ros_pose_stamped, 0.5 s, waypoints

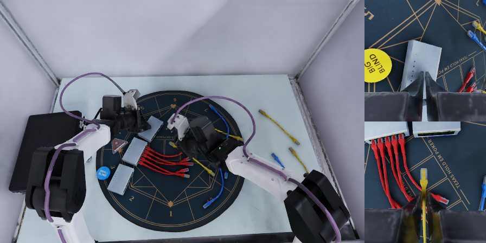R 363 41 78, 39 64 -66, 84 -54 -3, 6. L 467 170 45, 52 -56 -64, -27 -82 51, 0. Camera 63 48 837, 47 -2 -88, 0 -100 2
right_pose: {position: {x: 0.3627, y: 0.0411, z: 0.0784}, orientation: {x: -0.802, y: -0.431, z: -0.354, w: 0.211}}
right_gripper: {position: 0.0058}
left_pose: {position: {x: 0.4670, y: 0.1695, z: 0.0452}, orientation: {x: 0.905, y: -0.049, z: 0.301, w: 0.295}}
left_gripper: {position: 0.0000}

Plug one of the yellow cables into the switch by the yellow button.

right_pose: {position: {x: 0.3780, y: 0.0721, z: 0.0634}, orientation: {x: -0.777, y: -0.437, z: -0.392, w: 0.228}}
right_gripper: {position: 0.0000}
left_pose: {position: {x: 0.4642, y: 0.1702, z: 0.0402}, orientation: {x: 0.909, y: -0.048, z: 0.293, w: 0.292}}
